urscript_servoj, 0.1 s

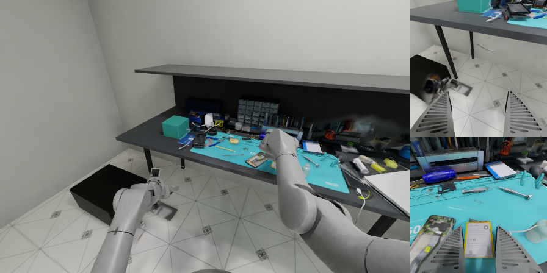R joints -32 11 18 -66 10 -47 -45, 609 -373 33, 54 -45 -71, -65 -76 0, 71. L joints 69 1 -1 -102 0 56 0, 502 240 -55, 74 1 -67, 1 -100 0, 119. Base. Camera -112 22 601, 87 1 -49, 1 -100 -1
servoj([-0.5554, 0.1987, 0.3142, -1.1497, 0.1812, -0.8271, -0.7780]) # right
rq_move(105) # right
servoj([1.1965, 0.0114, -0.0118, -1.7817, -0.0016, 0.9700, -0.0075]) # left
rq_move(2) # left
set_base([0.000, 0.000, 0.0000])

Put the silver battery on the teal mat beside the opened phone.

servoj([-0.6191, 0.2259, 0.2443, -1.3134, 0.2006, -0.8608, -0.8361]) # right
rq_move(100) # right
set_base([0.000, 0.000, -0.0002])
